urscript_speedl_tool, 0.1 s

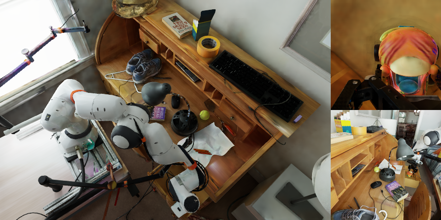R 111 1381 204, -1 98 21, 99 3 -11, 75. Camera 1446, 0 86 50, 100 0 0

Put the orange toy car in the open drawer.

speedl(in_tool([0.002, 0.003, -0.001, 0.04, 0.01, 0.02]), a=5)
rq_move(156)
